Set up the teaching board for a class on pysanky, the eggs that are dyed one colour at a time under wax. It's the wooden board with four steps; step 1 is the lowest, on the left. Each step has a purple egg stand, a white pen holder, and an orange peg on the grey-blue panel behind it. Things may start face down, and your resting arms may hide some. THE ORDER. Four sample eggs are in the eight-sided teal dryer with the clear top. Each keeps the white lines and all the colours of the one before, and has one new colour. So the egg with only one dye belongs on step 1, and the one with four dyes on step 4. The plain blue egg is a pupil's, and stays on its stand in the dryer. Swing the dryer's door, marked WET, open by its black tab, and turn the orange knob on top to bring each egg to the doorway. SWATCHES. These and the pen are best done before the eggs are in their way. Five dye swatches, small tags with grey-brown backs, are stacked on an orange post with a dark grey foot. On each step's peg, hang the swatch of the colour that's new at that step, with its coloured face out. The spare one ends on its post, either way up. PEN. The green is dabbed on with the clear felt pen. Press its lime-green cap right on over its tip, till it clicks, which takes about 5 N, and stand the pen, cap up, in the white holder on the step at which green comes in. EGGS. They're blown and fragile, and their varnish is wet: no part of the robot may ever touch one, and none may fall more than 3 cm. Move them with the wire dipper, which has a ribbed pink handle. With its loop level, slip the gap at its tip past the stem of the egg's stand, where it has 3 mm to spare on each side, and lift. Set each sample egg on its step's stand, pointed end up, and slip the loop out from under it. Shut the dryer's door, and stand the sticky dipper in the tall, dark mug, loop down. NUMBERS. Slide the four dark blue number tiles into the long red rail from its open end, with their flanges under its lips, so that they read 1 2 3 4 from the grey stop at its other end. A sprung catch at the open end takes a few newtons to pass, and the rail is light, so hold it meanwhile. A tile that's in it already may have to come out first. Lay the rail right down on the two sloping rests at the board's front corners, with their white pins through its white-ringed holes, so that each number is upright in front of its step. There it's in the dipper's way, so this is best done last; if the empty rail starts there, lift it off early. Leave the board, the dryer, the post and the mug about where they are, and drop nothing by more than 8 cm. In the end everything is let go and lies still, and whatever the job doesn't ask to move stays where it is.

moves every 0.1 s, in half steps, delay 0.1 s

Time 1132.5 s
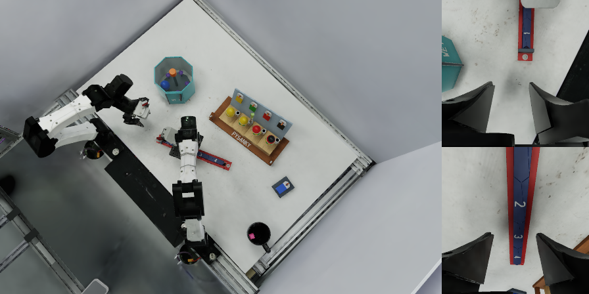C577 R472866326480598508537500593068 L427847357568568473466496406057

R503496510 L514468503503504488500
R502496504 L516468505503502488500
L516468505503502488500
L516472503503502490500
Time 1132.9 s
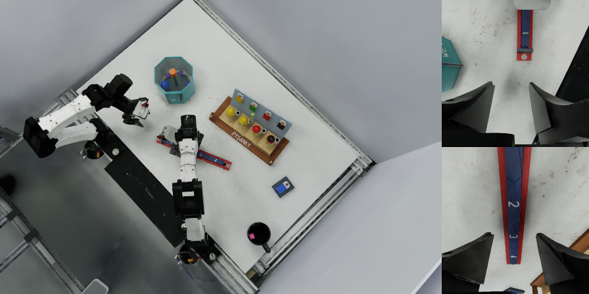C577 R473865328482598509537498593068 L427846357568568472465496406057

L512480503502502492500
L506492500
L504496500
L502498502
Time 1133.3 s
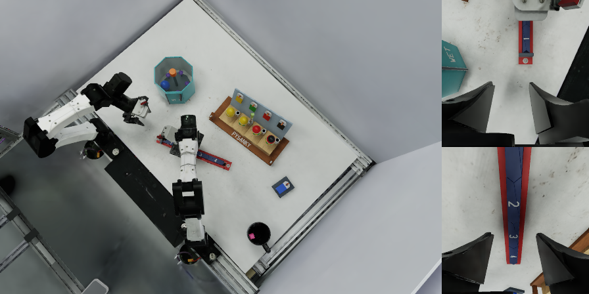C577 R473865328482598509537498593068 L428843357570566472464498407057

hold
hold
hold
hold
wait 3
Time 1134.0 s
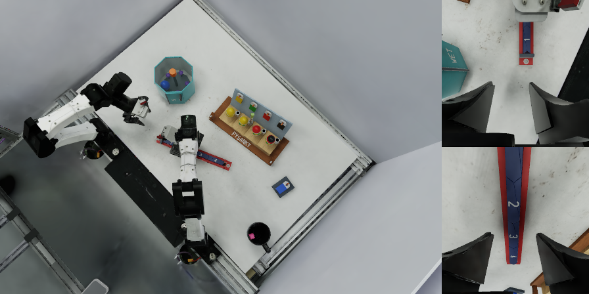C577 R473865328482598509537498593068 L428842358571565472464499407057

hold
R498502500
R498506500
R496516502
R494526502
R492536502
R490546497
R490552491
R491546488494502500500
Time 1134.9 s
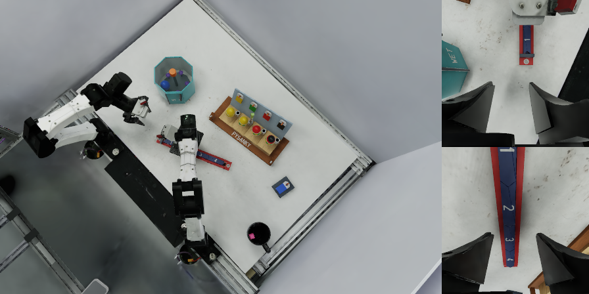C577 R473867330482598512536496593068 L428842358571565472464499407057

R493542488494502500500
R493540488
R493542488494502500500
R495542484492502500500
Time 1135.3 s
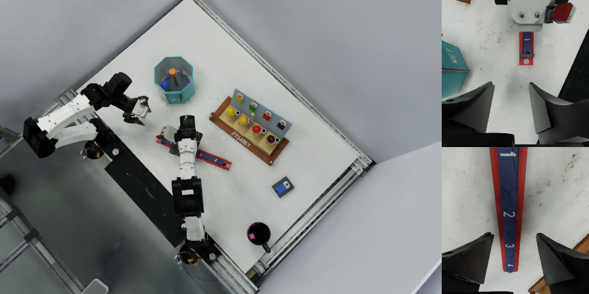C577 R472870330481598512536496593068 L428842358571565472464499407057

R495540484492502500500
R495538484494502500500
R497534482494502500500
R497530482494502500500
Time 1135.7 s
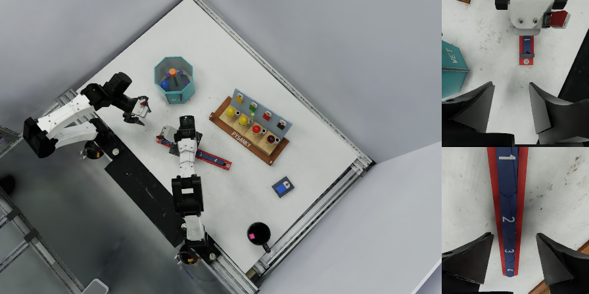C577 R471872330481598512536496593068 L428842358571565472464499407057

R497526484492502500500
R497524484492502500500
R497524482492502500500
R499522484494502500500
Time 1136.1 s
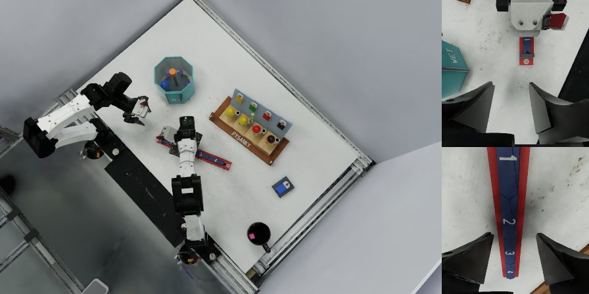C577 R471873330481598511536496593068 L428842358571565472464499407057

R499514488
R500506496
hold
hold
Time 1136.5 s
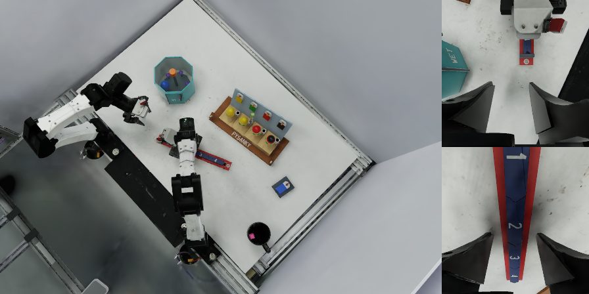C577 R471875328482598509537498593068 L428842358571565472464499407057

hold
hold
R500500500500500498460 L506500502498498498500
R500500500500500498460 L512498505498498496500
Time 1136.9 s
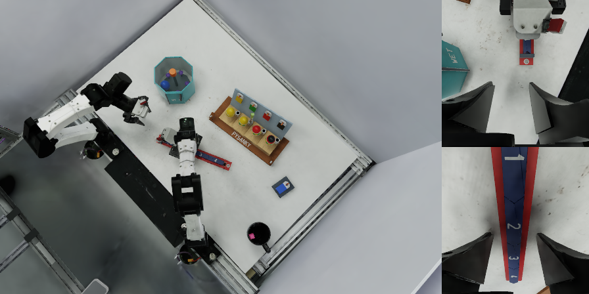C577 R471875328482598510537498593068 L428842358571565472464499407057

R500500500500500500460 L529492512497494490500
R502500500500500500462 L543486516493492484500
R502500500500500500462 L565480523487488475500
R502500500500500500462 L581476526484486467500
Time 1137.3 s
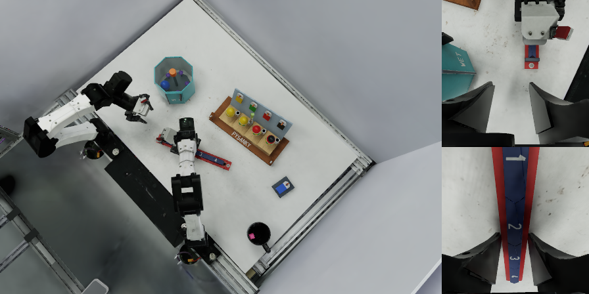C577 R471875328482598509537498593040 L432841360574562475466502406057

L565482519485490473500
L573474522486490469500
L581466526486488465500
L581468524486488465500
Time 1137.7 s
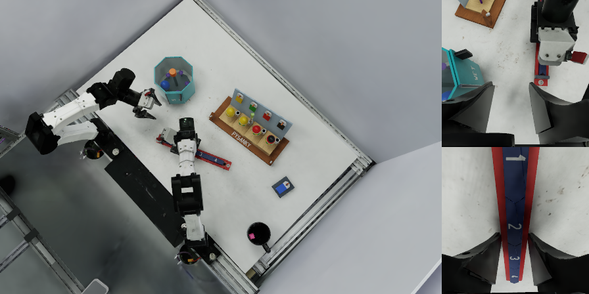C577 R471875328482598509537498593040 L441839365583551477472501404057

R500494500 L585466526486488463500
R500490500 L591458527486488459500
R500490500 L573462520490490465500
R502478500 L565464517490492467500
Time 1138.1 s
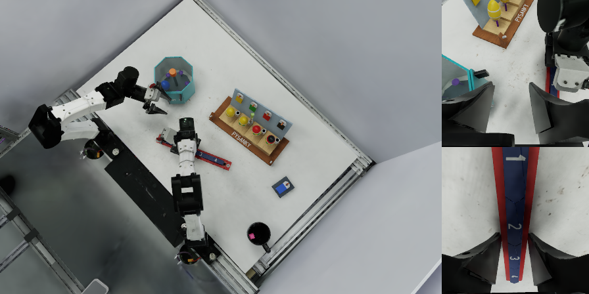C577 R471875328482598509537498593040 L452836370591537480479499402057

R506464500502500498490 L559460517492492470500
R516450499506502494490 L551466515493492474500
R526434499510504493490 L542476510493494480500
R546420502521508487490 L526482503495494486500
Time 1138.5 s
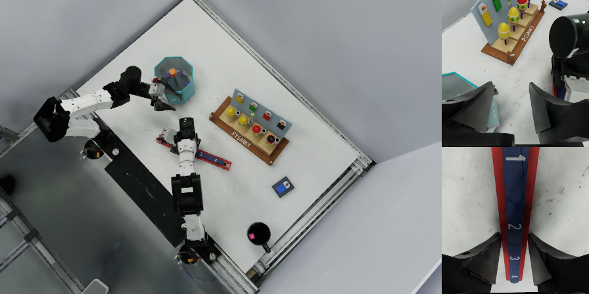C577 R471875328482598509537498593040 L459833372595526482481499402057

R560408505531512484490 L518486503497494490500
R580412510541514478490 L510494501496494496500
R595420515547518474490 L506500500496494498500
R605432523553520473490 L506504500496494500500
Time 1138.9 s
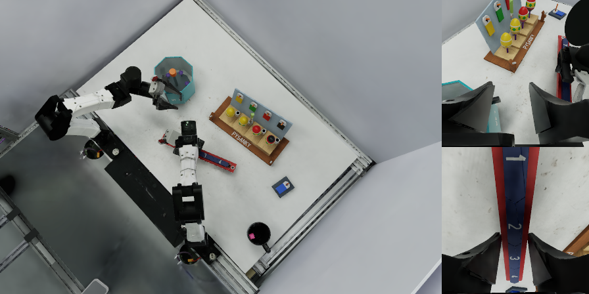C577 R477867326490598518540488591040 L462830373596520482482499402057

R609436530558520471490 L506504500496494500500
R580442534547512476490 L504504500
R582436540551512475490 L502504502
R584430544556510471490 L500504504
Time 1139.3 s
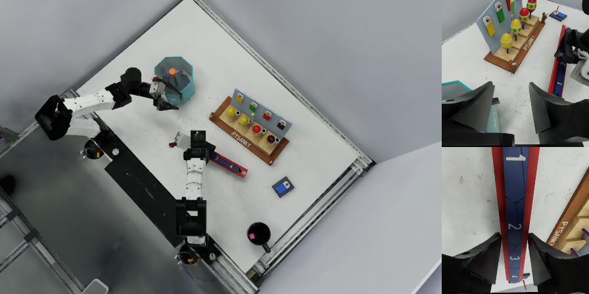C577 R490864324502594534546469583040 L462830373597519484484498401057

R572440536547508476490
R582432538549512475490
R588426547553512473490
R592432547554512471490
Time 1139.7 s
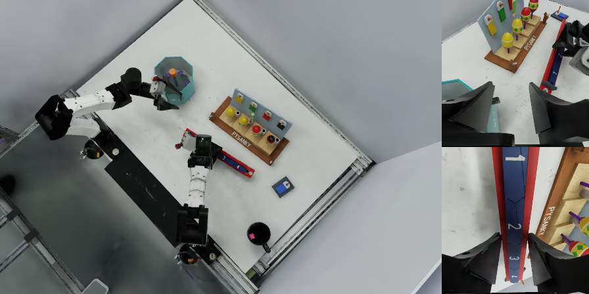C577 R499863325511588546547454575040 L462831373597520485485498401057

R594432545552512471490
R585436556549510473490
R573440560543506476490
R557442555537504482490
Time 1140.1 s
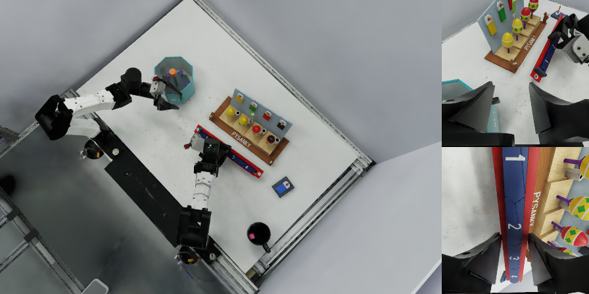C577 R509862327521580557547441566040 L462831373597520485485498401057

R545454552529502485490
R538468546523502487490
R534476542519500489490
R532470540519500489490
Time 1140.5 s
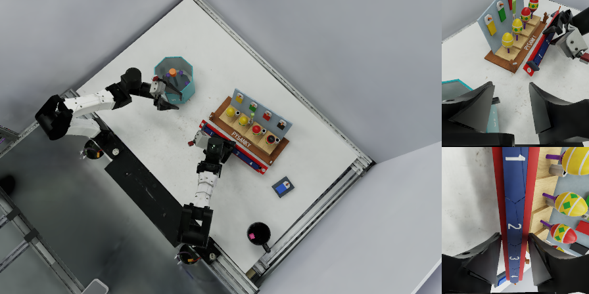C577 R513862331524575562545435561040 L462831373597520485485498401057

R532464540518502491490
R532462542520502491490
R530462544520500491490
R530458546520500491490
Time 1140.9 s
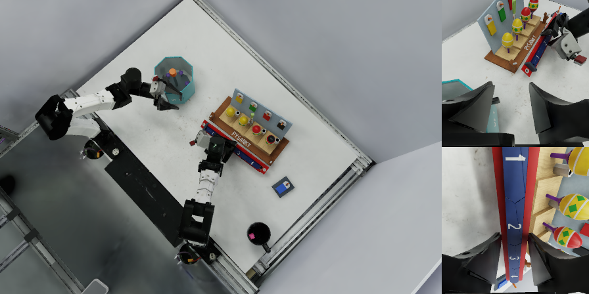C577 R515864331525575561545435561040 L462831373597520485485498401057

R530454546520500491490
R528448543520500491490
R526444543522500491490
R526440543522500491490
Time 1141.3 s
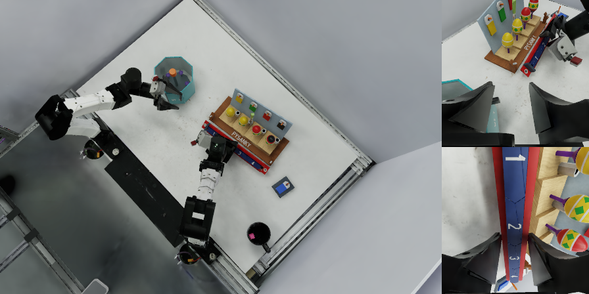C577 R516866332525576560545436562040 L462831373597520485485498401057

R524442543522500491490
R524442543522500491490
R520446539520500491490
R513462527516500493490
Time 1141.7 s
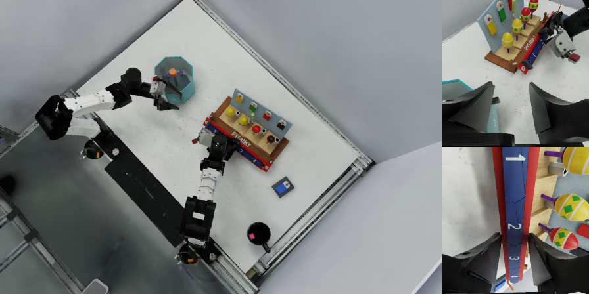C577 R518863335527572563544432559040 L462831373597520484485498401057

R505478512508500496490
R502490502
R500494498
R500496498
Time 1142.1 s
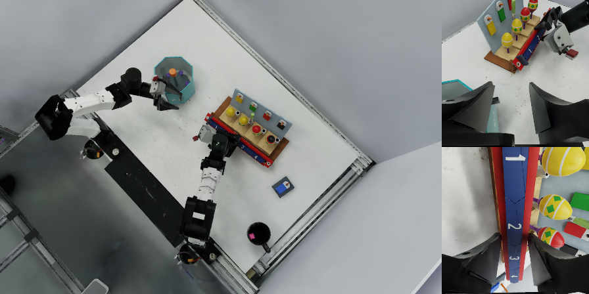C577 R519860337528569567542428556040 L462831373597520484484498401057

R500496498
R500496498
R500496498
R500496498
R500496498
R500496498
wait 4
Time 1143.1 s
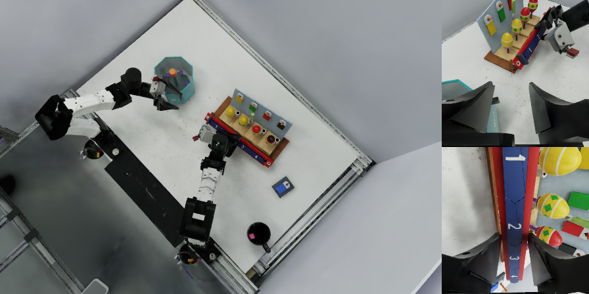C577 R519859337528568568542428555040 L462831373597520484484498401057

hold
hold
hold
hold
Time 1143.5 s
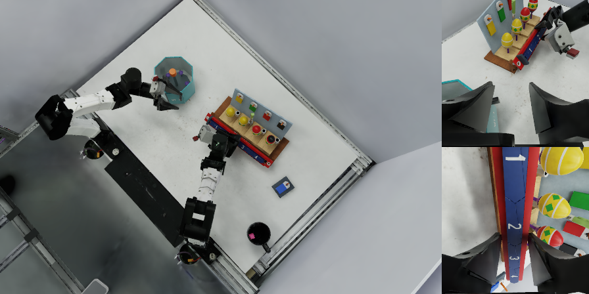C577 R519859337528569567542428555040 L462831373597520484484497401057

R502502502
hold
R506504502
R508508504502500500490
R508508504
R506510504
R502510506
R500510508
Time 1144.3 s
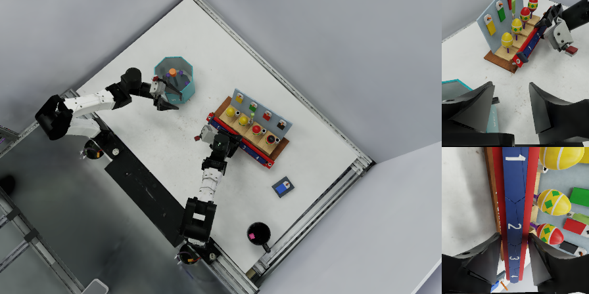C577 R520859337529568567543428555040 L462831373597520484484497401057

R498512506
R498512506
R498512506
R498514502
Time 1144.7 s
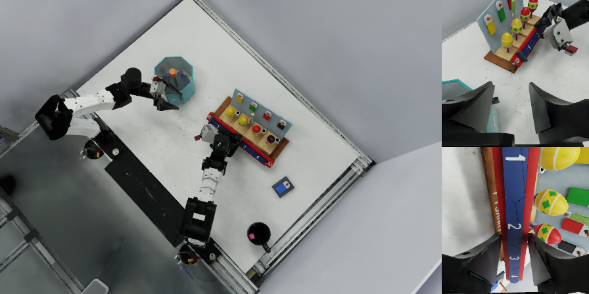C577 R520858338529567568543427554040 L462831373597520484484497401057

R498516500
R498514498
R498510496
R498506496
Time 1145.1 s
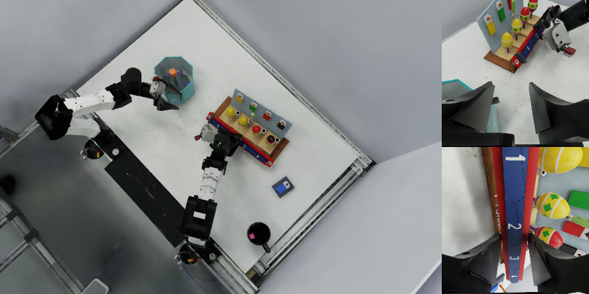C577 R520860338528567568542427554040 L462831373597520484484497401057

R498504496
R498504496
R498504496
R500504496
R498504496
R500502496
R498504496
R498504496
R500502496
R500502498
hold
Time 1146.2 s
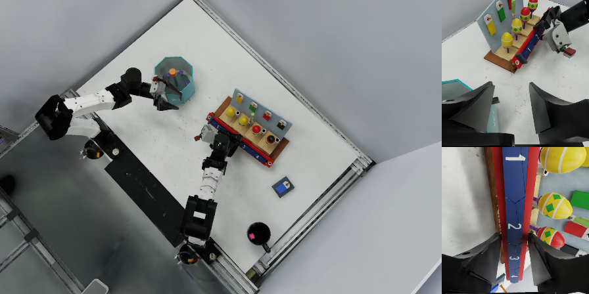C577 R520860338528568568542428555040 L462831373597520484484497401057

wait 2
R500502500
R502504502
R504506502
R504508504
R506510504
R506510506
R506508506
R506506508
R504504508
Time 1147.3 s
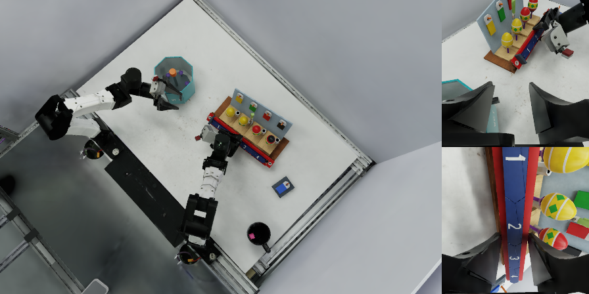C577 R521862338528568567543428555040 L462831373597520484484497401057

R504504506
R504502504
R504502504
R504502504
R504502504
R502502504
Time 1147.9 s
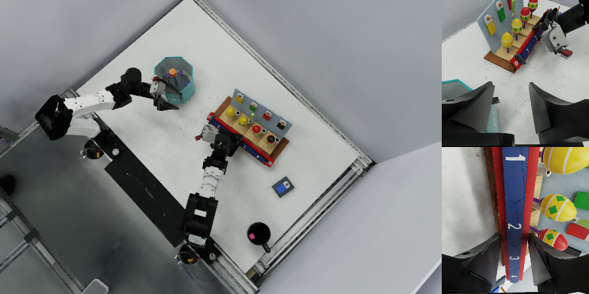C577 R521862339528568568542428555040 L462831373597520484484497401057

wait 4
R502500502
hold
R504504504
R506506506
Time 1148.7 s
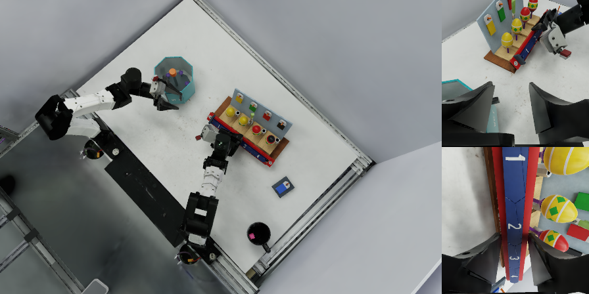C577 R521863339528568568542428554040 L462831373597520484484497401057

R506506508
R506506508
R504504506
R504504504
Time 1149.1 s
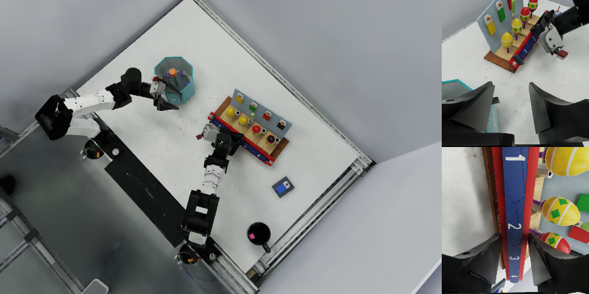C577 R522864340528568568543428555040 L462831373597520484484497401057

R502502504
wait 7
R502502502
R502500502
hold
R500500502
R500500500
hold
R500500500500500500516
R500500500500500500516
R500500500500500500515
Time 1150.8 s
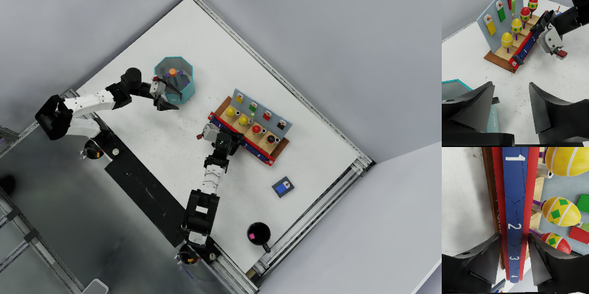C577 R522864340528568568543428555046 L462831373597520484484497401057

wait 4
R498498498
R496496498
R492490492
R487486485
R477474475
R470464464
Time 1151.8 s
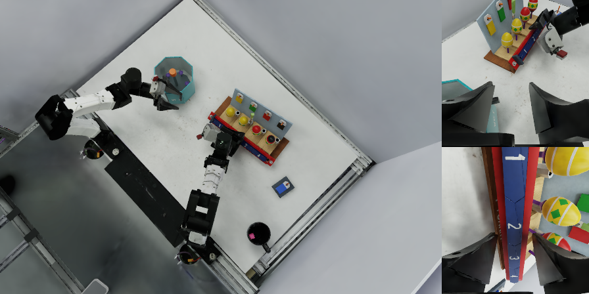C577 R522864340528568568543428555055 L462831373597520484484497401057

R463456450
R453458442
R449470439
R451482439494502504500
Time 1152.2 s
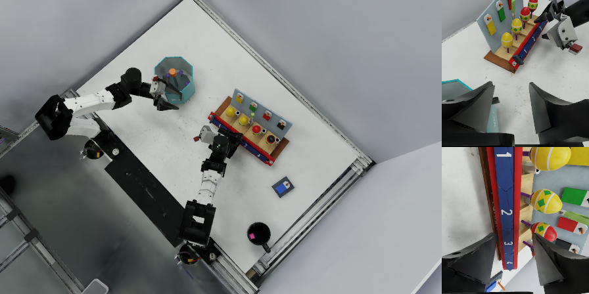C577 R519855336529565570541425553055 L462831373597520484484497401057

R463494446492504504500
R468504452492504504500
R478510461492504504500
R482514467492504504500
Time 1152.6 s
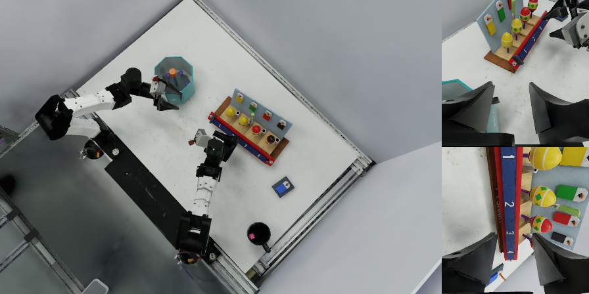C577 R515851332529565570540425553055 L462831373597520484484497401057

R485514473494504504500
R485512475494504504500
R485510477496502504500
R485510477496502504500
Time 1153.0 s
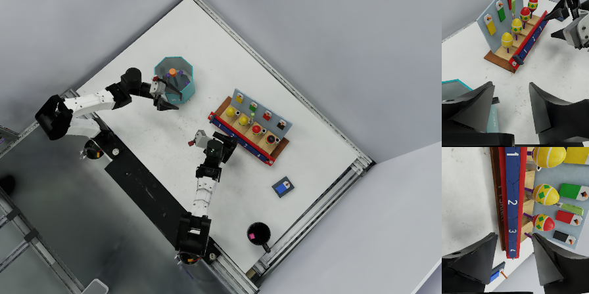C577 R515852331529566569541426554055 L462831373597520484484497401057

R487508481
R491506488
R496504494
R500504498
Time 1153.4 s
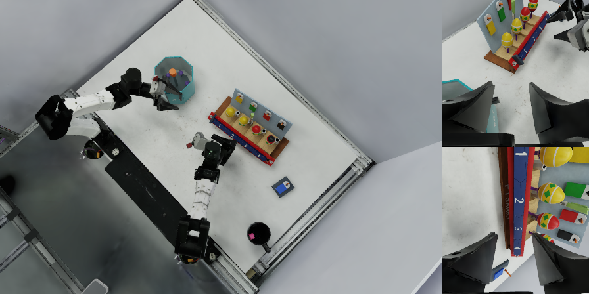C577 R513853329528568568542428554055 L462831373597520484484497401057

hold
hold
hold
hold
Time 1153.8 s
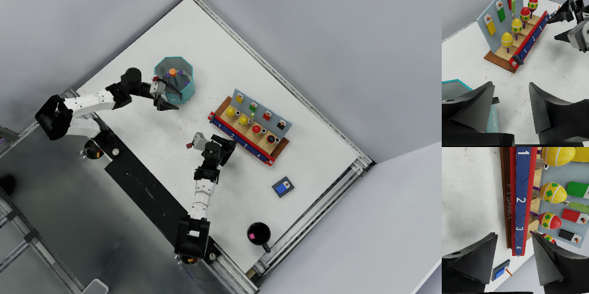C577 R513853328528568568543428555055 L462831373597520484484497401057

hold
hold
hold
hold
